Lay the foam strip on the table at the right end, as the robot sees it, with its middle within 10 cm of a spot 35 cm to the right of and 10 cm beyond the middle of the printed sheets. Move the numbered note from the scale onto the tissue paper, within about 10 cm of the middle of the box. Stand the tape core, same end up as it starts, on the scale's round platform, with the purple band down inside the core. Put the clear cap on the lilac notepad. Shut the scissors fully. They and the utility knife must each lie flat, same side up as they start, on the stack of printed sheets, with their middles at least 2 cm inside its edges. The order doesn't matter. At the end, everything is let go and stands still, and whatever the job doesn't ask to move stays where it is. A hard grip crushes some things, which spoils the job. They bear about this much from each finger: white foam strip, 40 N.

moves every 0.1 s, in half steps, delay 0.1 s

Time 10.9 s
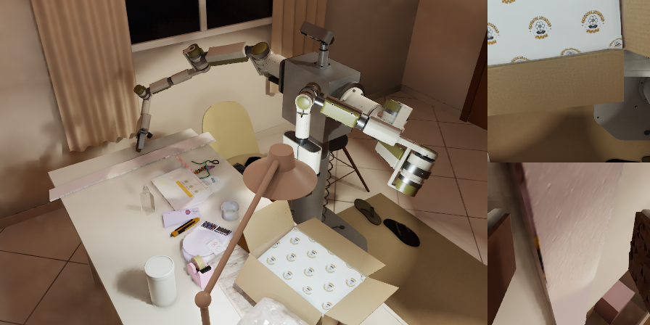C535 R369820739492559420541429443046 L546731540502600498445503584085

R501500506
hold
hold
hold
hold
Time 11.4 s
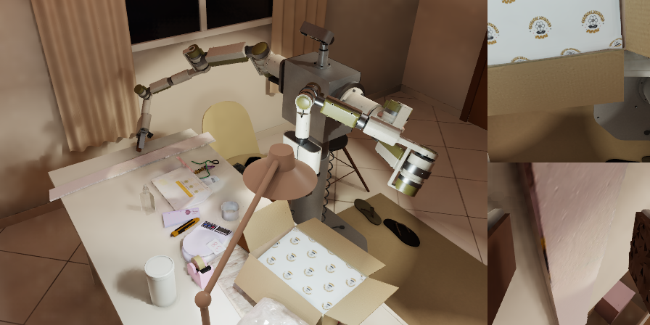C535 R369820739492559420542429443046 L546731540502600498445503584085

R500492500 L487506505500508500500
R500482500 L476512511500514500500
R498460501 L451524523502530499482
R498442501 L428534531502544499482
R510436494501502493500 L412542540502552499494
R522436490503504485500 L402546543502560499500
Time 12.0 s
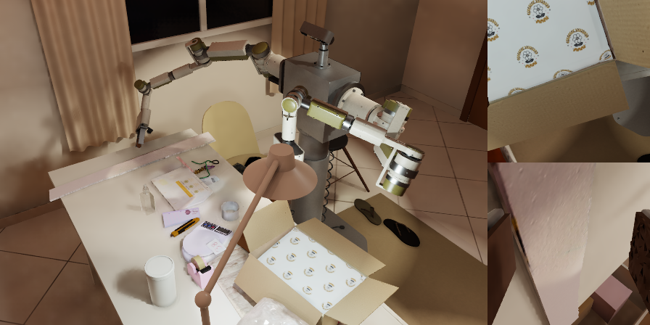C535 R370810739494560420538428443046 L530738547501600498476502597067

R544448476506508474500 L400550546501560497500
R563464465508512461500 L398550547501560497500
R579476456512514452500 L398550547502562499500
R586484450516516446500 L398550547502560499500
R590484448517518447500 L398548547502560499500
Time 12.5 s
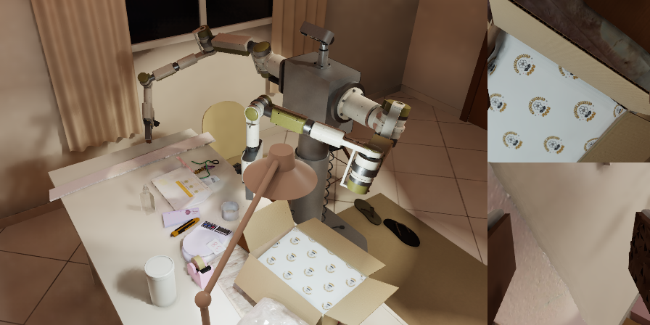C535 R388802729511567427499426432046 L502751558501600499535501594067

R589486446519520448500 L397550550502560499500
R591490458522518453500 L409558546502552499500
R596492463521516456500 L416564542503546501500
R601498480522518458473 L435580531500532500500
R605502492523518462473 L454598523500518500500
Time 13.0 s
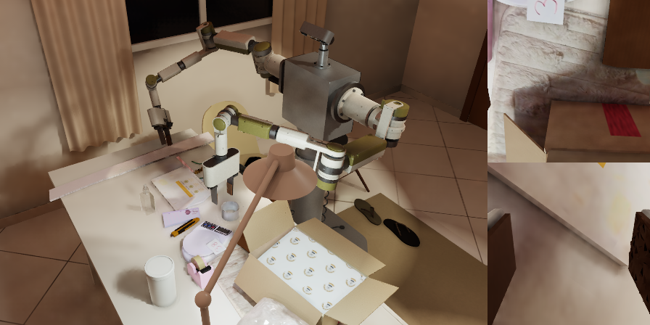C535 R415799718530572438455453424028 L478767568500600500573500568067

R613506501523516467491 L468610520502508499500
R616508507524514469500 L478616514
R612510509522514470500 L484610513
R611512510523514471500 L488600511
R590520510519512476500 L492578507
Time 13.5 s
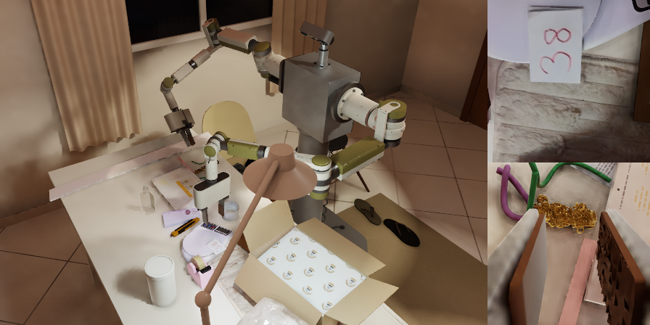C535 R445801719544574448434487426020 L472796571500600500576500565067

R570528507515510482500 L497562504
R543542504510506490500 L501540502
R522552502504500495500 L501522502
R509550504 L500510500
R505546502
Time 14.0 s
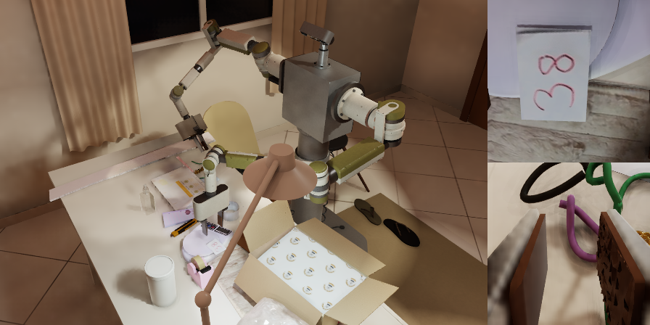C535 R455812720548573452430499429020 L471806572500600500576500565067

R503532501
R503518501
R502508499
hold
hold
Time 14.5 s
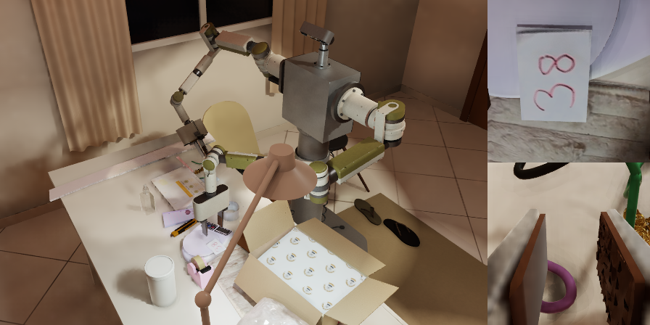C535 R455817720548573452430500429020 L471806572500600500576500565067

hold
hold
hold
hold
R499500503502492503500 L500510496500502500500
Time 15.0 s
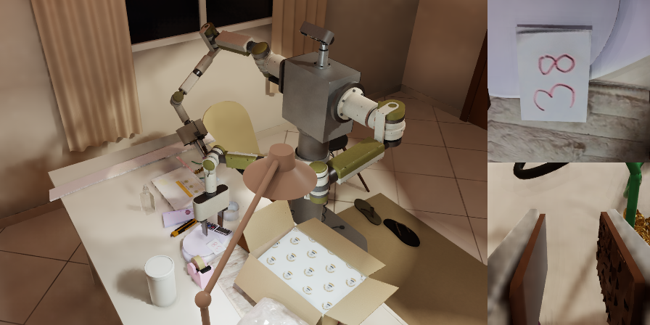C535 R455817720548573452430500429020 L471806572500600500576500565067

R498500508502484508500 L500522491498506501500
R498502517504468516528 L500536484498506501500
R496500523506454524528 L501544481500506500500
R496498521506448524509 L502540487
R494498522507444521500 L503536496
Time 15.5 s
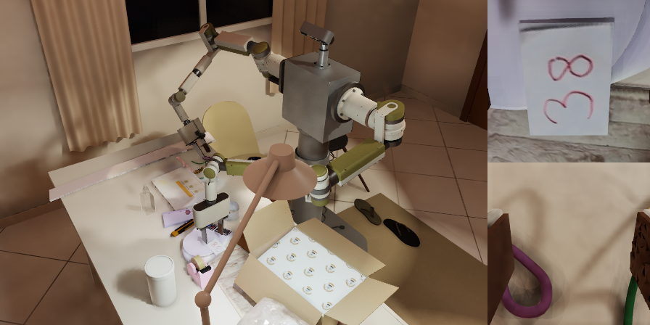C535 R455818726548583473458495409048 L471815568500600500579500562067

R494498522508442518500 L500528500
R494498522507442517500 L501522502
R498504517506452510500 L501514502
R503512514507462508500 L500510500
R511524508505478504500 L500506500
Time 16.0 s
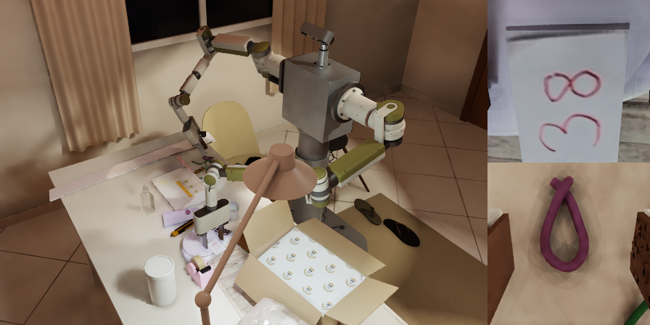C535 R453819732542591502507499400048 L471820568500600500579500561067

R517532502500492500500
R515530503
R513526502
R512522500
R510518501
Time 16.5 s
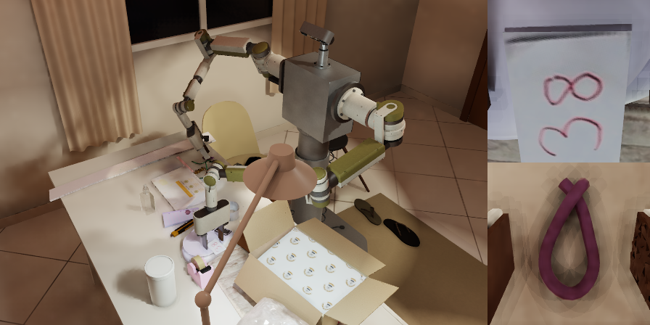C535 R457826732542591504511499401048 L471820568500600500579500561067

R506512503
R504508503
R503504501
hold
hold
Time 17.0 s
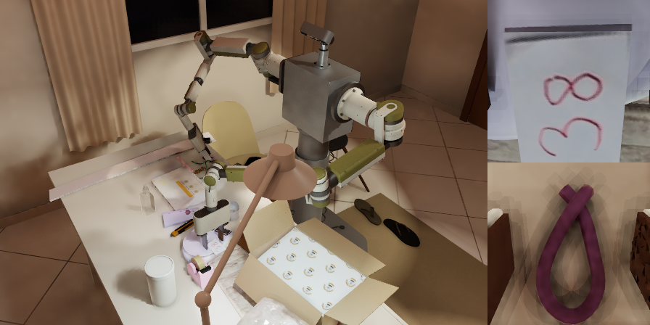C535 R458828733542591504511499401048 L471820568500600500579500561067

hold
L500502500500502500489
L500502500500502500489
L500502500
hold
L500504500
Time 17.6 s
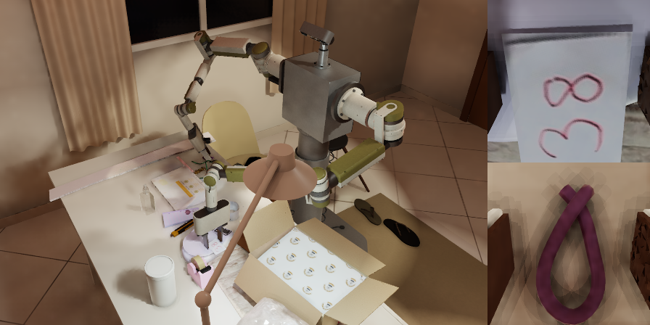C535 R458828733542591504511499401048 L471821568500600500579500561057

hold
L500502500
L500504500
L500504500
hold
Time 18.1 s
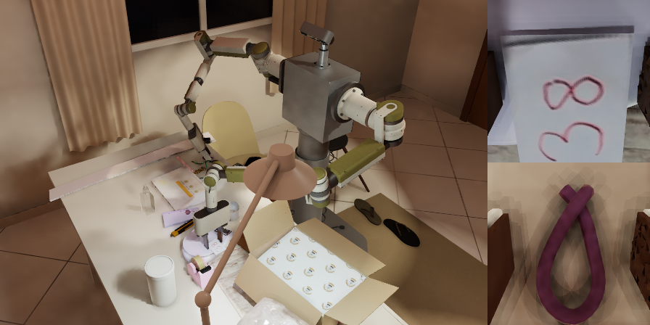C535 R458828733542591504511499401048 L471821568500600500580500561057

hold
L500498500
L500496500
hold
L502500499
L500502500
L500502500500500500488
L500500500500500500488
hold
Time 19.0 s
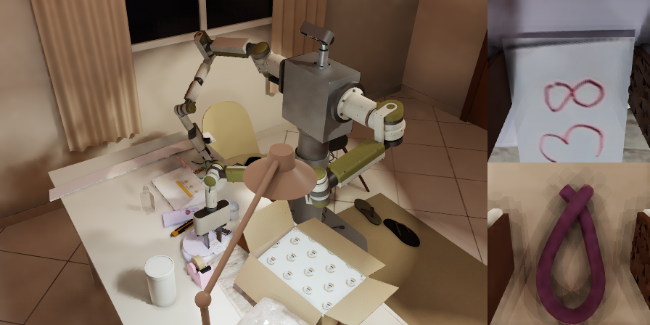C535 R458828733542591504511499401048 L471821568500600500580500560048

hold
hold
L501500502500500500506
hold
R500502500
hold
R502502499
hold
R503504501
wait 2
R500502500
R500504500
hold
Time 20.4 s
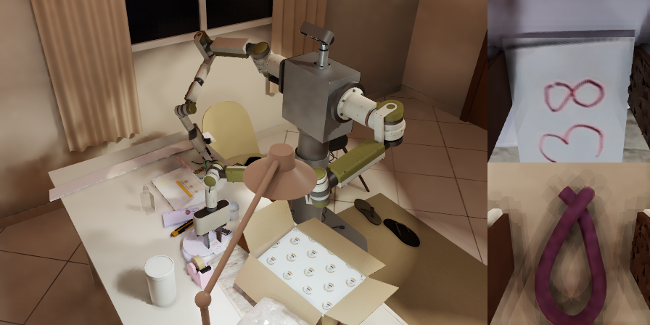C535 R459829733542591504511499401048 L471821568500600500580500560048

R502502499
R502504499
R500500500
R500500500
R502500499
R500496500
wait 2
R500498500500500500472
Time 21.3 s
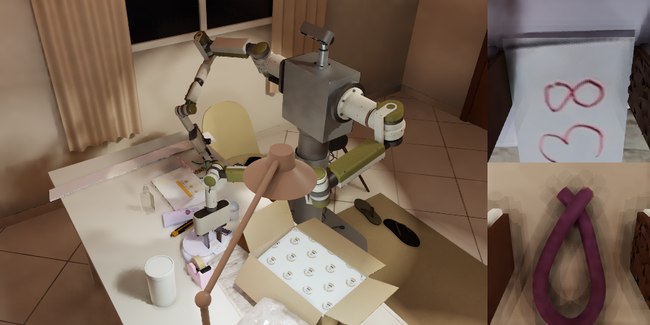C535 R459829733542591504510500401048 L471821568500600500580500560048

R500498500500500500472
R500498500500500500491
R500498500500500500495
R500500500500500500495
R500500500500500500495
R500492500500500500506 L499492498
R500484500 L500484500
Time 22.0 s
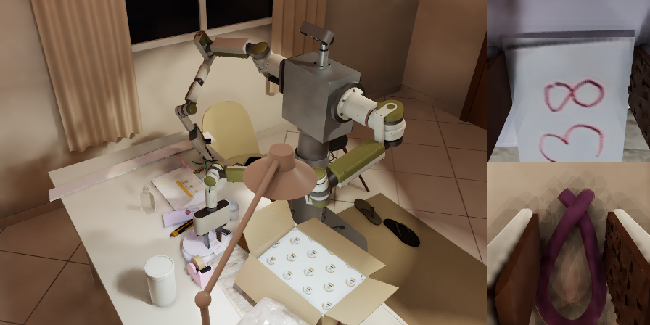C535 R459828733542590504511500401025 L471821569500600500580500560048

R497466499 L500460500500498500500
R497448499 L501438497500494500500
R497430499 L502414495500488500500
R498418497 L503394494500484500500
R496428480492490502500 L505382493499480503500
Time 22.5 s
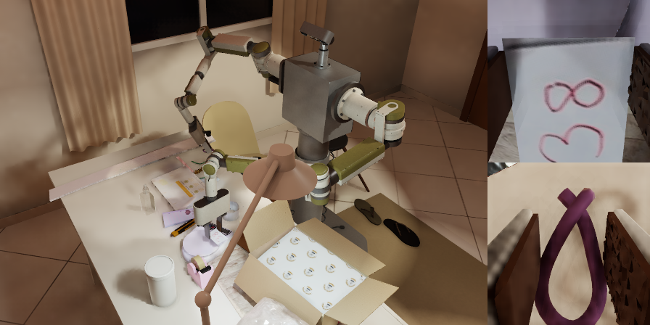C535 R460813733543590505512500401025 L472803569501600501574499567048

R496440463486478503500 L507378492499478503500
R497460437477460508500 L512380489500478500500
R497480412469446510500 L514384488500478500500
R501490399467436511500 L533400477500484500500
R502496392466430512500 L551416467498490501500
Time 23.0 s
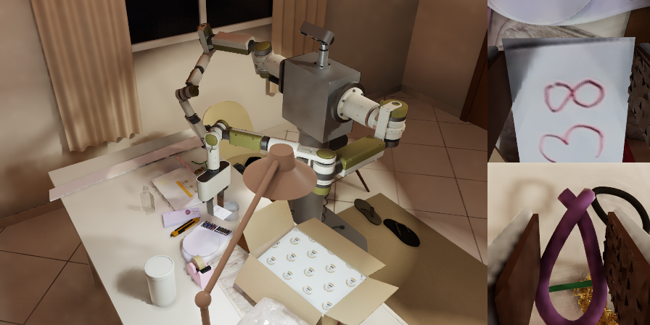C535 R459804715535594499551480417025 L477772566501600500559499580048

R504498388467428514500 L573434455
R502500389468428516500 L590450443
R504498388470426516500 L596460438502492499500
R502498389473426517500 L595466440503486498500
R504498388474426519500 L594482443504472495500
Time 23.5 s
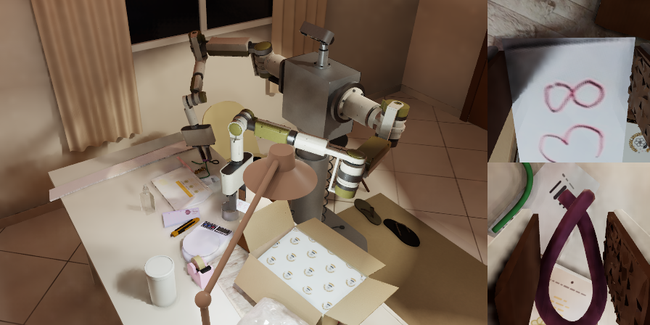C535 R459804684524597491595475480025 L501759552502600501554498584048

R504500388475426521500 L594496443504458491500
R504500388478426522500 L591508445507446487500
R504498388480426522500 L590516448507438484500
R504498388481426524500 L586524448505444484500
R504498388482426526500 L583534452503450485500
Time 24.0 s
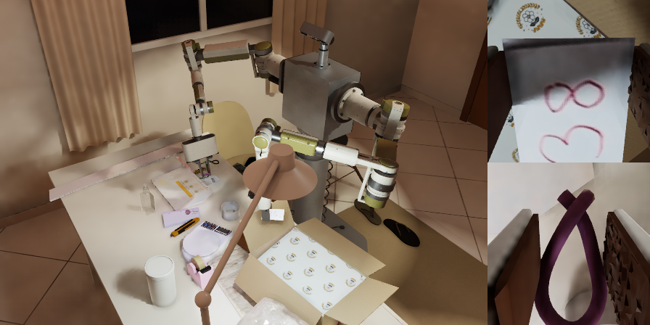C535 R459803654512598483585499553025 L525761538512599509505490599048

R507498389485426527500 L573556459502464487500
R506500387488426527500 L564574462502478492500
R506500387490426528500 L556590469501488497500
R507498389491428530500 L551600472
R506498387492428532500 L541594479
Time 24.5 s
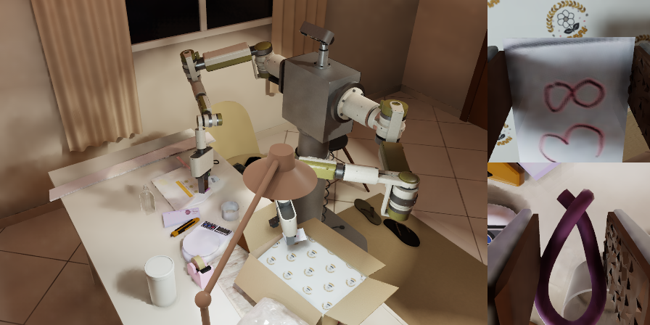C535 R459802623499597475525524594025 L542782528515598513484490598048

R507500389495426532500 L531586485
R509498388498428533500 L517574493
R507498389498430533500 L508562498
R509498388501428534500 L503546501
R507500389503430537500 L501536502
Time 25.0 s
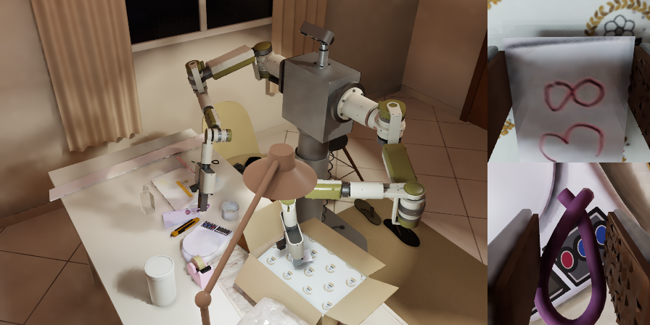C535 R459802593487594468449521584025 L546800526516598513484489598048

R509504397503436535500 L503524501
R508510407506442531500 L503514501
R506526433504460523500 L500506500
R510538456503476514500
R511546478501486506500
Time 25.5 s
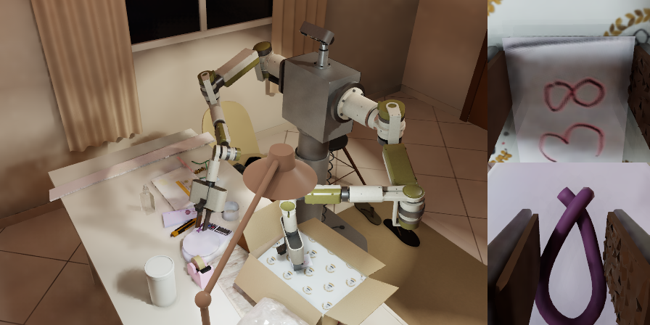C535 R460807572479590463414500551025 L546804526516598513484489598048

R500552496
R501546502
R501536502
R501522502
R501512502
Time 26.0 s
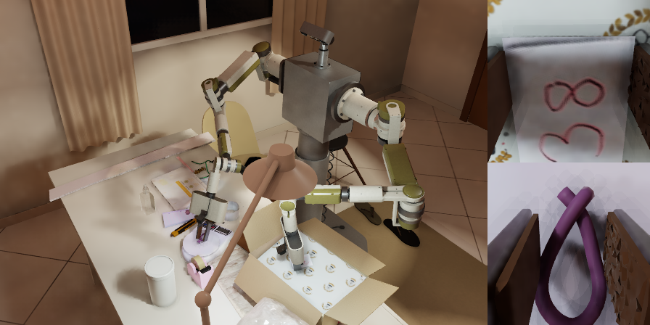C535 R460817571479590463413500550025 L546804526516598513484489598048

R500506500
hold
R500500500500500500516 L500500500500500500518
R500500500500500500516 L500500500500500500518
L500502500500500500505
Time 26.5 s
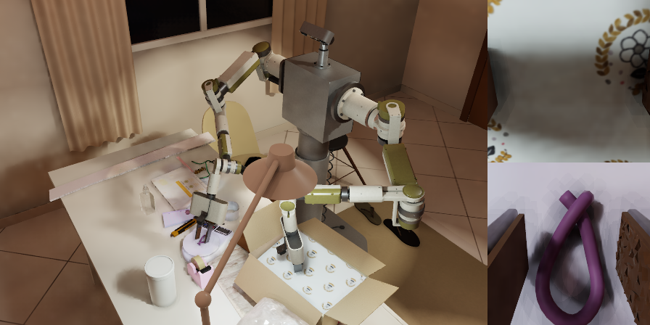C535 R460818571479590463413500550040 L546804526516598513484489598066

hold
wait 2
R500490500 L500488500
R500482500 L500478500
R498462501 L497456502
R497446502 L495434503
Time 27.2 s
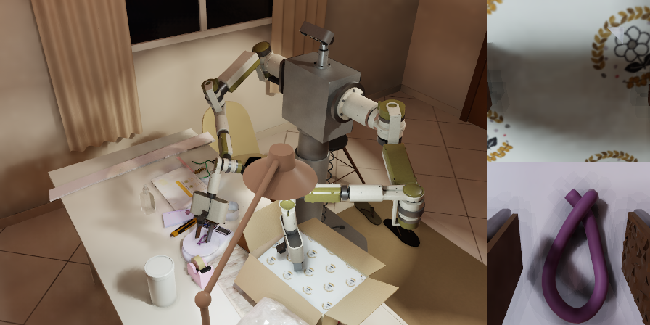C535 R461814571479591463413500549040 L546799527516598513485489598066

R483442519503506498500 L483414507500500500495
R475442537509510495500 L473400513500500500495
R460456559511514491500 L462392521498500501492
R449468577514520488500 L455390527498500501492
R442478585516522487500 L456398524499500503492
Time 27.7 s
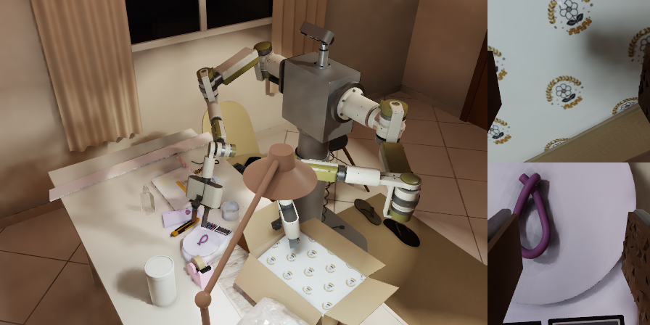C535 R453803584482595474419501559040 L539772531517598513484489598055

R441484588517522489500 L462408521501500502492
R453500572513518490500 L474438515500500500492
R462514555510514492500 L483460510500500500492
R477526533507508496500 L493482504500500500492
R490532515 L496496500498500501492
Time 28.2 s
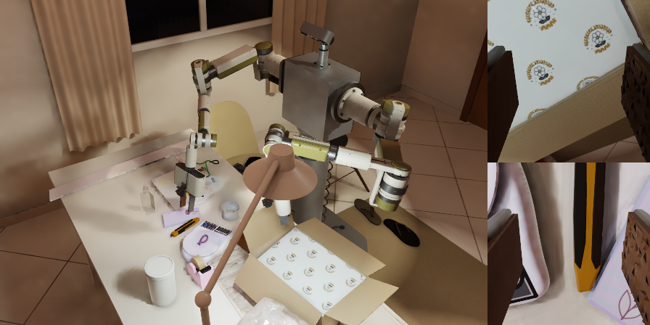C535 R442803601487598487429500570040 L533757534516598514484489598040

R497526506 L500500500500500500492
R501518502 L500500500500500500492
R500508500 L500500500500500500494
hold
hold
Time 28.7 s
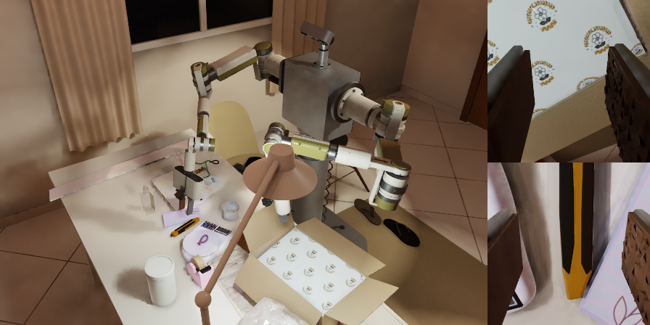C535 R442807602487598487429500570040 L533757534516598513484489598029

hold
R497514499
R491526496
R487540493
R486552492501498497500
R493552495
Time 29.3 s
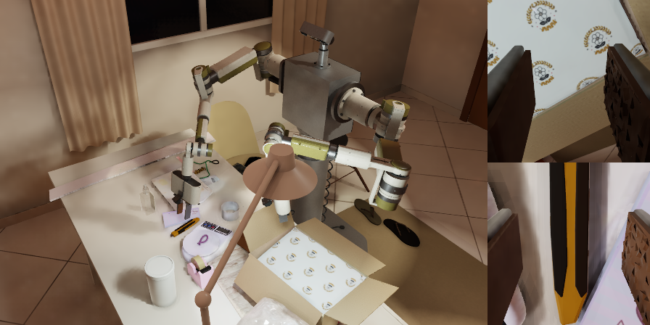C535 R438815601487598487428500570040 L533757534516598513484489598029

R496548497
R499542498
R500538500
R503530501
R503524501
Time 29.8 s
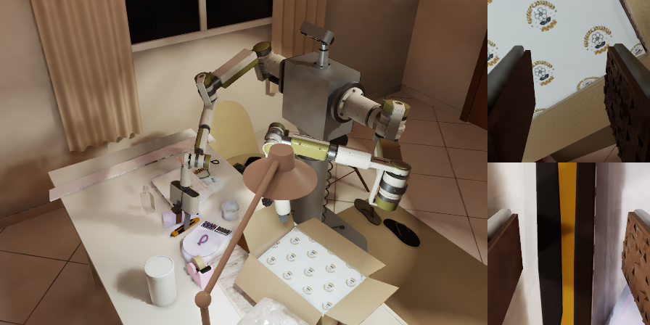C535 R438826600488598487428500570040 L533757534516598513484489598029

R500518500500500500460
R503512501500500500460
R502504499500500500475
R501506502500500500475
R501500502500500500475
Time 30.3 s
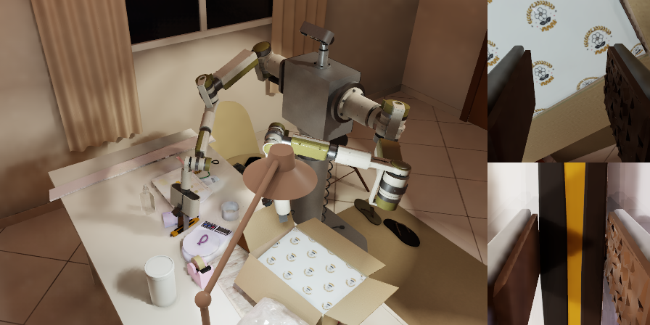C535 R438827600487598487428500570025 L533757534516598513484489598029

hold
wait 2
R502492499 L492502511499500503500
R502482499 L486502524
R499462503 L475504550497500506500
R498444505 L465506572493500513500
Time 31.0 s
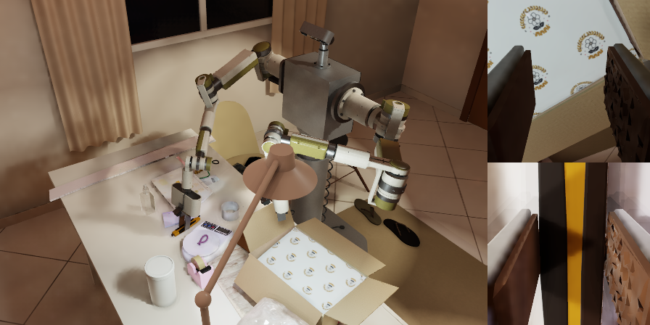C535 R439825601489599488428500569025 L530758540513598512484490598029

R498444526 L457508588492502514500
R498448547 L450510599492502514500
R499464576 L448510604493502516500
R499480601 L451508605493502516500
R497490614 L451508605492502514500
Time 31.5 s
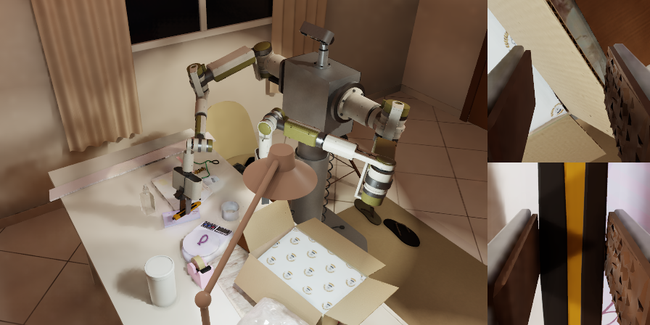C535 R440812616488598487428500569025 L516760566499600505484495599029

R496492617 L448510604492502514500
R487494617500504500490 L450520603492502514500
R480496616 L453528601493504513500
R464498612500508500490 L457542595497504506500
R453498609500510500490 L457556592497502504500
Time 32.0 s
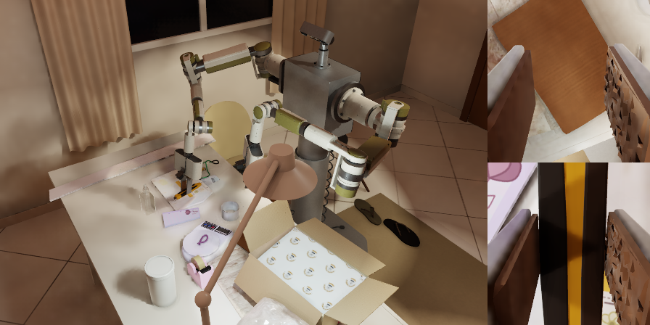C535 R436811646488598487430501571025 L503766593487599498486500599029

R447498610500510500490 L461568590
R445500606500512500490 L463574587
R444504602500512500490 L462576585
R449506597500510500490 L463576587
R462520576501508502490 L463576587
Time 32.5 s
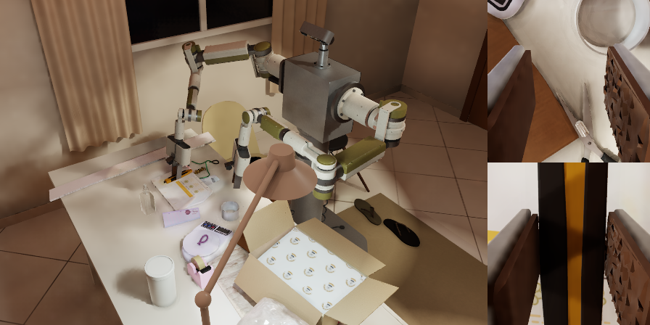C535 R422811673487598488437501578025 L491785615485599498486500599029

R474534551503506501490 L464574584
R488546527 L473572570
R497552511 L479570557
R500544504 L487560535
R501532502 L496548518
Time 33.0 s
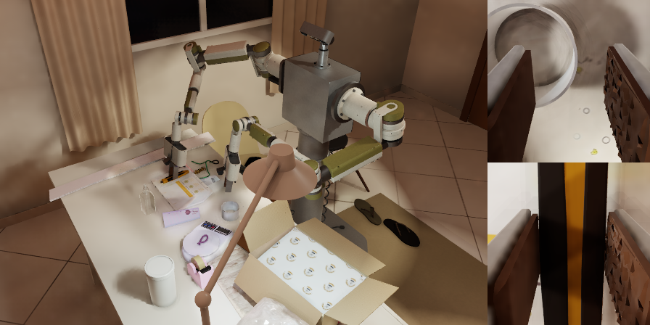C535 R419822680486598489439500579025 L484804631485599498486500599029

R503520501 L499532507
R503512501 L501520502
R500506500 L500510500
hold
R500502500500500500516
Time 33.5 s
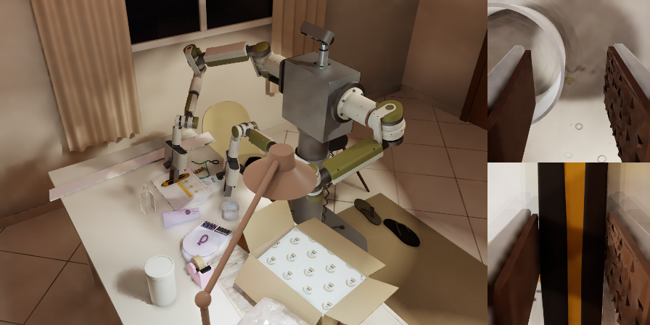C535 R419825680486599489439500579025 L484809632486599498486500599029

R500502500498500501516
R500500500500500500509
hold
hold
hold
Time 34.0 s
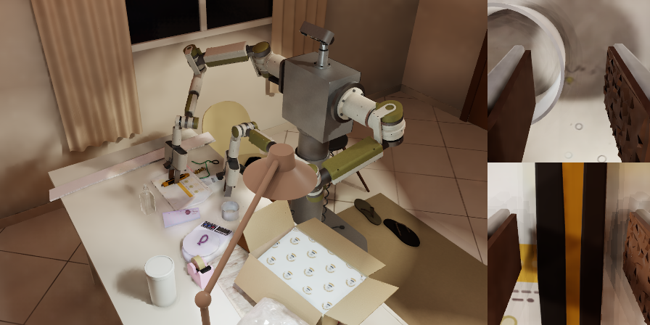C535 R419826680486598489439500579042 L484809632486599498486500599029

hold
L504510500
L506522499502498499500
L508536498
L509546495
L505544497
L503536498
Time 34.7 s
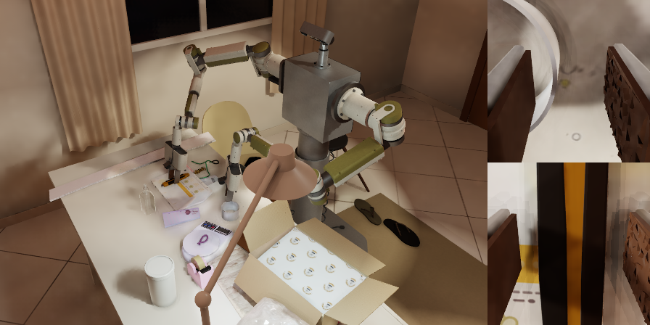C535 R419826680486598489439500579042 L485818632486599499486499599029

L503526501
L501520502
L500516500500498500477
L500512500500498500477
L500506500
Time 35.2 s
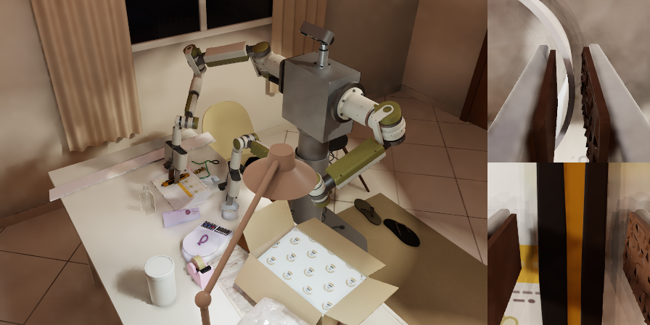C535 R419826680486598489439500579042 L485823631486599498485500599006

hold
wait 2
L500490500500500500504
L500482500
L500462500
L499446498
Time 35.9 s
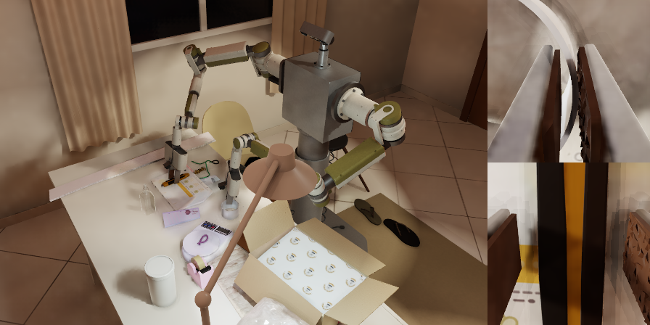C535 R419826680486598489439500579042 L486819633486599499485499599006

L495438491
L490432483
L475446459
L464460440
L457476419
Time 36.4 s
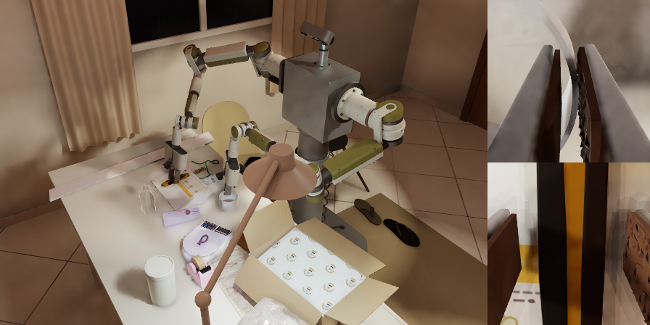C535 R419826680486598489439500579042 L482805625487599499486499599006

L449488405
L448494398
L448494398
L448494398
L448494398
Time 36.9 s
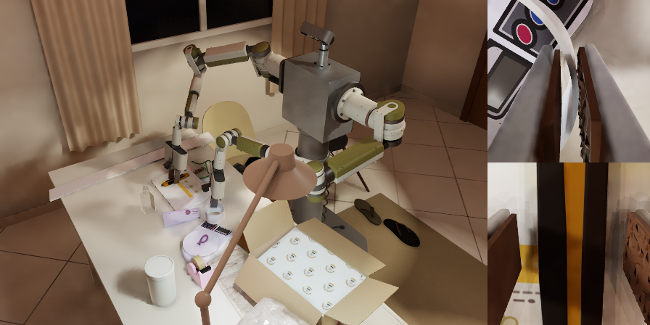C535 R419826680486598489439500579042 L468803599486599499486499599006

L456500417
L465508433
L479516459
L488518479
L494514490
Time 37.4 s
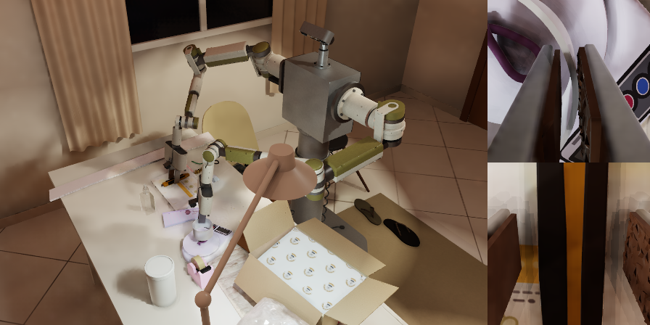C535 R419826680486598489439500579042 L459805582486599498484500599006

L500510500
L500506500
hold
hold
hold
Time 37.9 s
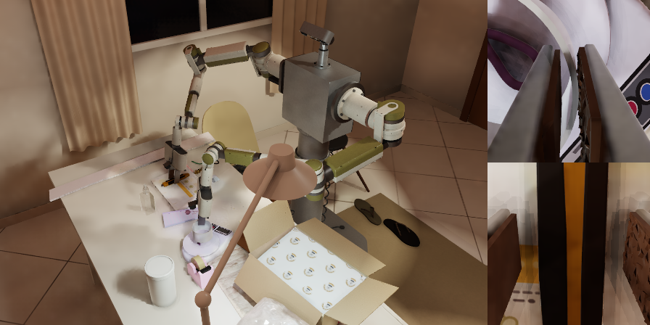C535 R419826680486598489439500579042 L459806582486599498484499599006

L500504500
L500510500
L500514500
L500518500
L500520500
L500520500
